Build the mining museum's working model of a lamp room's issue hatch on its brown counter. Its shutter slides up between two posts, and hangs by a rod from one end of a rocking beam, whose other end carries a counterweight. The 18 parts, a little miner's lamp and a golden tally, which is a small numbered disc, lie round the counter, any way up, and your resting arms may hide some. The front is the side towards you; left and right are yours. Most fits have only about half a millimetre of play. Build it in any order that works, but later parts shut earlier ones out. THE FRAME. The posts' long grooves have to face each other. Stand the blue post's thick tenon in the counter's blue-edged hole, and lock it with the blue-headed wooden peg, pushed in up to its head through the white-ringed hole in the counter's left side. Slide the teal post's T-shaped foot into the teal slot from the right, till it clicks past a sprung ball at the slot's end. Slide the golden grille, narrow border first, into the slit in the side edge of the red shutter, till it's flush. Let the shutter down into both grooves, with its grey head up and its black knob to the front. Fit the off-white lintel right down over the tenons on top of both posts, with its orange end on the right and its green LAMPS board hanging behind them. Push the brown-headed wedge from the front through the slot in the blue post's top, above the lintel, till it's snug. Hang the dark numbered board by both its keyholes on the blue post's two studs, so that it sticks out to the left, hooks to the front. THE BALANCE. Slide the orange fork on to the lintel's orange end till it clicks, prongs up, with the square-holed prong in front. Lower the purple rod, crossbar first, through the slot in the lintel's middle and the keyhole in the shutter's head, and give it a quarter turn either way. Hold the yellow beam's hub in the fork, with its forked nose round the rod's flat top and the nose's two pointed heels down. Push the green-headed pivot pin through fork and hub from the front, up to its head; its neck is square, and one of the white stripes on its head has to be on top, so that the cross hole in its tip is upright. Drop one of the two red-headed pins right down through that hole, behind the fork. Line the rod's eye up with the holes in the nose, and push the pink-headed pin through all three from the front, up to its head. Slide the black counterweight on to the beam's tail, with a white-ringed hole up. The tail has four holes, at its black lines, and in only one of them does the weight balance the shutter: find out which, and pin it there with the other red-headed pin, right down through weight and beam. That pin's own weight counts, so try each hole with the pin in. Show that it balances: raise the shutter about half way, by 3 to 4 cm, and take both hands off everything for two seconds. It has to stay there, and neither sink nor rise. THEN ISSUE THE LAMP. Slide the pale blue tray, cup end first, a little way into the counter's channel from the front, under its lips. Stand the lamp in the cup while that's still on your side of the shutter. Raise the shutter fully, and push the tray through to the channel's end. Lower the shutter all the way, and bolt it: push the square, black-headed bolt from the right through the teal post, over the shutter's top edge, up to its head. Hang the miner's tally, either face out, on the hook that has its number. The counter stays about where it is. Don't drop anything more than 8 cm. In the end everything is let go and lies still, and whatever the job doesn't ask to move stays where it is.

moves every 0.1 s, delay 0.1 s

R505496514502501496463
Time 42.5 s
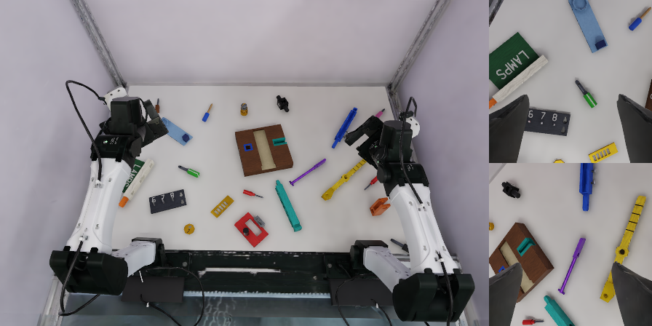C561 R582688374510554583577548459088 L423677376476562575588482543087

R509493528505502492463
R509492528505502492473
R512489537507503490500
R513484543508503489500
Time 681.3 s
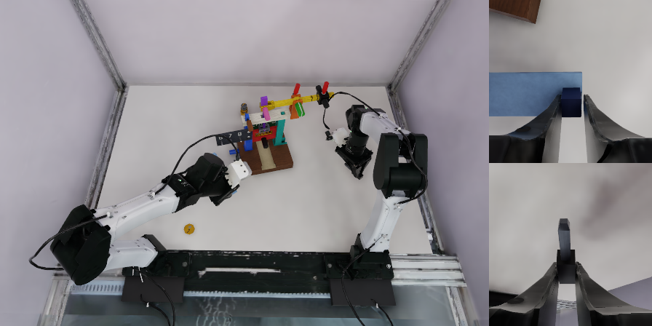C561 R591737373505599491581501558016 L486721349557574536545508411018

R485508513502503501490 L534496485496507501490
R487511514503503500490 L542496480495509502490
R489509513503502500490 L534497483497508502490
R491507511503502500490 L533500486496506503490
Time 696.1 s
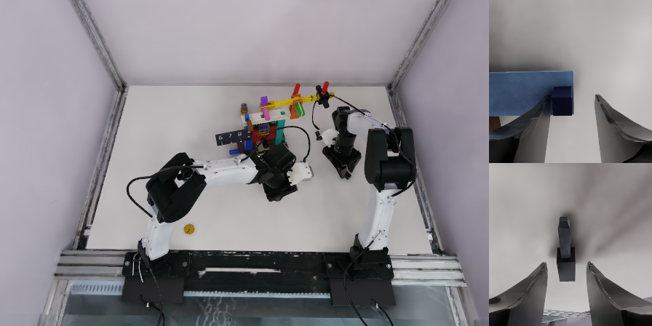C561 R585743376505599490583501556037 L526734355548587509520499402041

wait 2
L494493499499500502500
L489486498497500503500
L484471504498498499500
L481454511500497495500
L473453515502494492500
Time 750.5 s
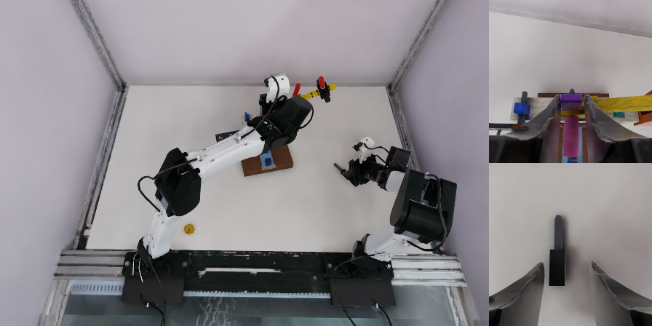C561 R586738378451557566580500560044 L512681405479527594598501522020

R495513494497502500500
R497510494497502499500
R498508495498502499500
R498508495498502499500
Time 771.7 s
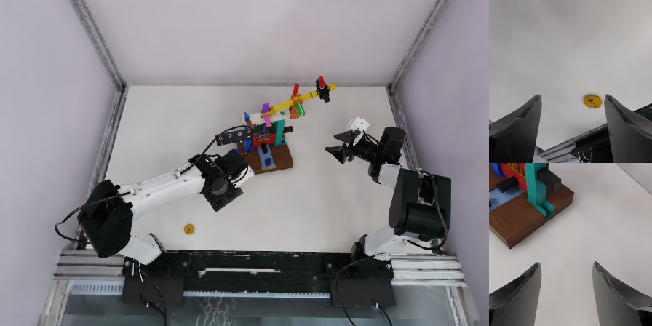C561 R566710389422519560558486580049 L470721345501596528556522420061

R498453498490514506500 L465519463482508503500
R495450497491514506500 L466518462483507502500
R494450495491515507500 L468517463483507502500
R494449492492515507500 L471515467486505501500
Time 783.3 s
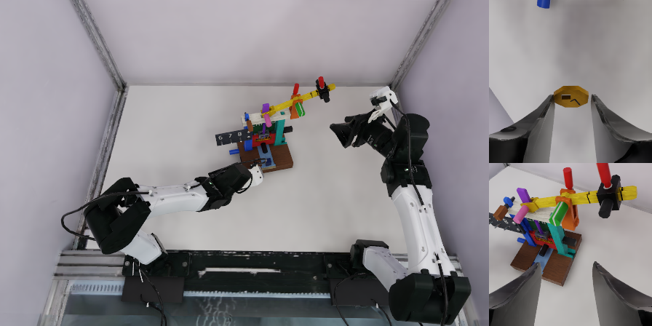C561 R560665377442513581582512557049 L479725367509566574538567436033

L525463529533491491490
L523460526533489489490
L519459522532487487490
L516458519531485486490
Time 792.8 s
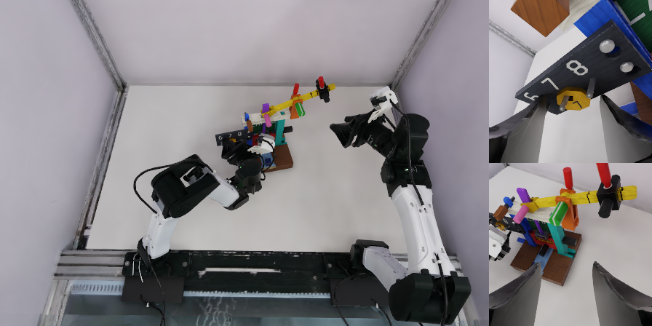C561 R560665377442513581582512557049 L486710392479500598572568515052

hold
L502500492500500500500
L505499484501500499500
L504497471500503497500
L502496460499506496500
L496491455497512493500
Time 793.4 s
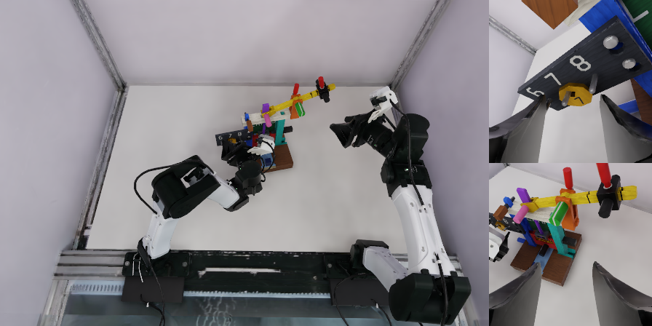C561 R560665377442513581582512557049 L486710389479500598572567515052

L490481459496516487500
L482476469495518484500
L482479476494521483500
L481486483492524486500
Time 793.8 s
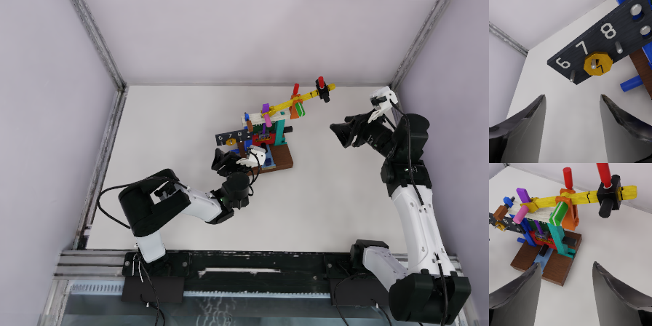C561 R560665377442513581582512557050 L481702377492503600581559505052

L479492488491526488500
L475493495490526490500
L477494497490528490500
L481496500489530491500
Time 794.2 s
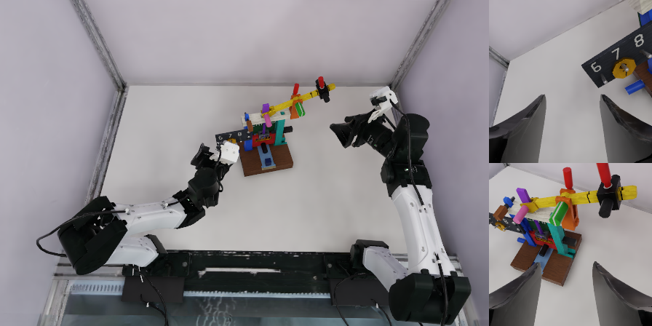C561 R560665377442513581582512557050 L470692376510504599589545490052

L484500502487532492500
L489504506486534492500
L495501509486535491500
L508497504489531491500
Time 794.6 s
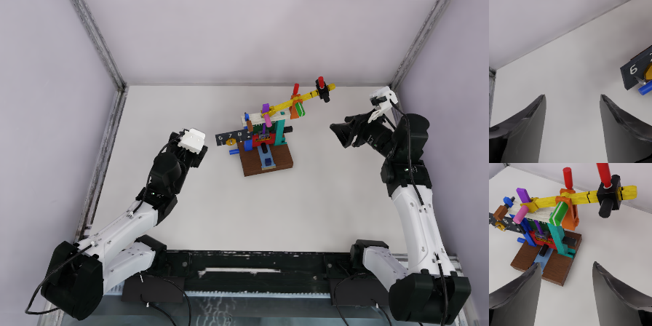C561 R560665377442513581582512557050 L453688382528511595589533470052

L513490506492532489500
L512488509492532488500
L508489509494527489500
L503485515495525488500
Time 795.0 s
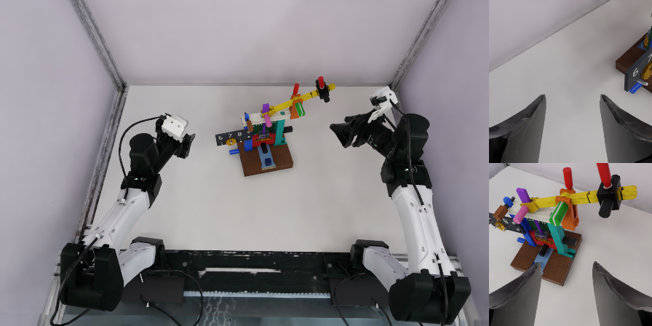C561 R560665377442513581582512557050 L448685390546514588585522452052

L508484515495526488500
L510482515497524489500
L507481516498522489500
L511482510499521489500
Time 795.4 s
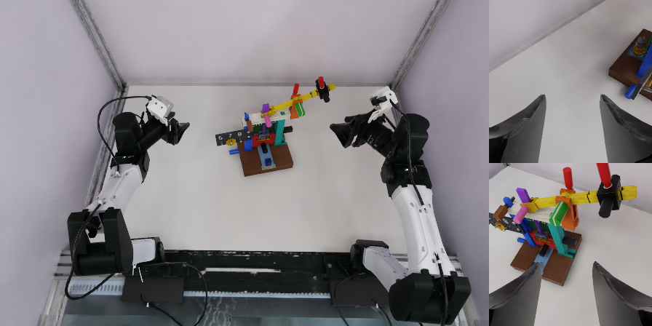C561 R560665377442513581582512557050 L447683396560514579578512439052

L513483511499521490500
L512484509499518491500
L510487502499514493500
L508489500500510495500
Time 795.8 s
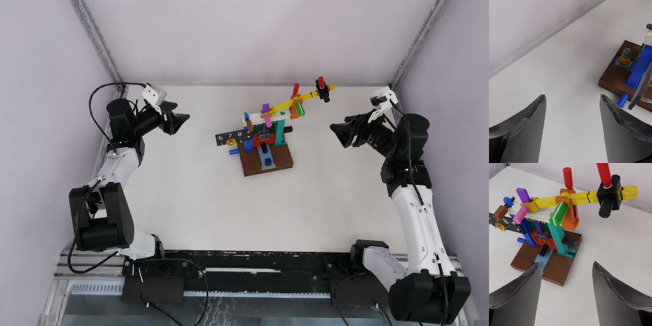C561 R560665377442513581582512557050 L448681403572509568568503427052

L507491500500508496500
L505492503500507497500
L504494505499506497500
L503494505499506497500
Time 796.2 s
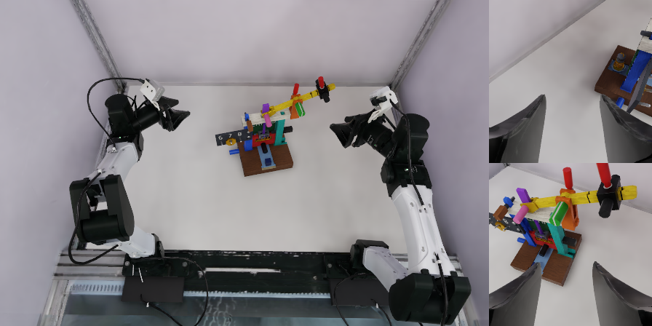C561 R560665377442513581582512557050 L449680404575507565566502424052

L504495504499506497500
L504495502499505497500
L504495499499504498500
L504494497500504498500
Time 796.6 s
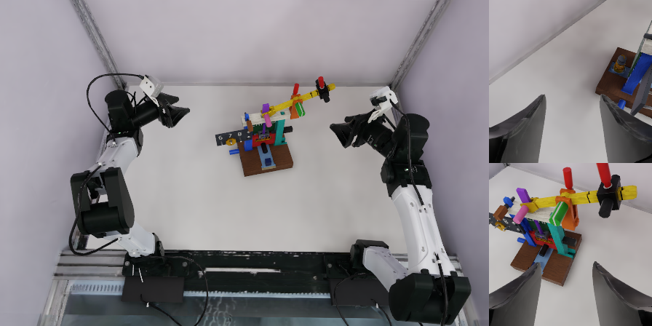C561 R560665377442513581582512557050 L448680407577507564564500423052

L504494496500504499500
L504495496500503499500
L504496496500503499500
L504496496499503499500
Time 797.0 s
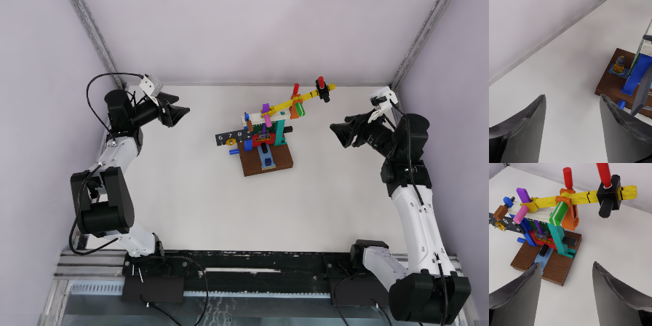C561 R560665377442513581582512557050 L448679407577506563564500423052

L503496496499503499500
L503497497
L502499497
L501501498
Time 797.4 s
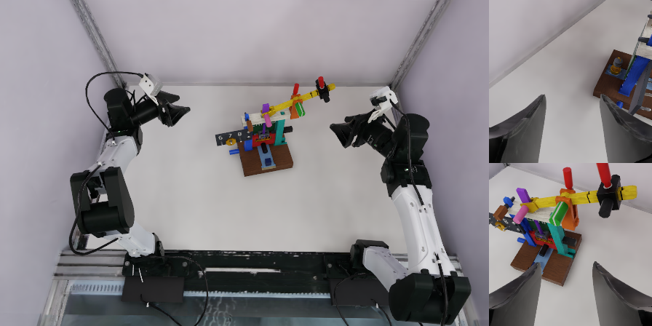C561 R560665377442513581582512557050 L449678407579506562562500421052

hold
hold
hold
hold
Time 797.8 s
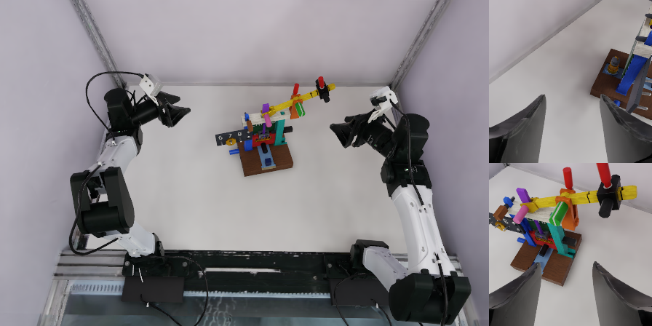C561 R560665377442513581582512557050 L449679406579506561561498421052

hold
hold
hold
hold
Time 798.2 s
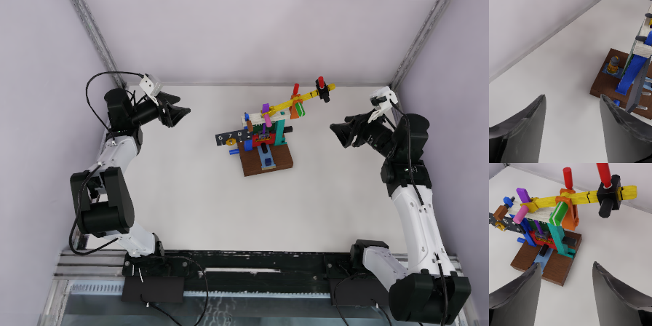C561 R560665377442513581582512557050 L449679406579506561561498421052

hold
hold
hold
hold
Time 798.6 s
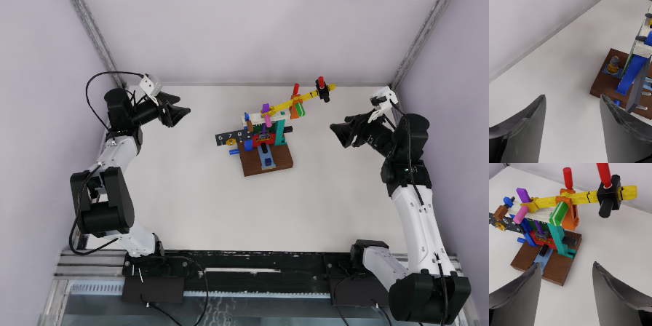C561 R560665377442513581582512557050 L449679406579506561561498421052

hold
hold
hold
hold
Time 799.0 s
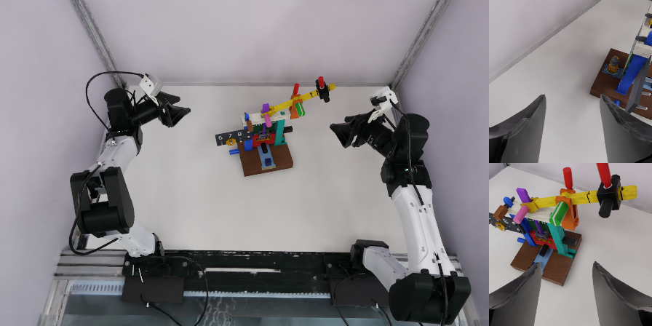C561 R560665377442513581582512557050 L449679406579506561561498421052

done
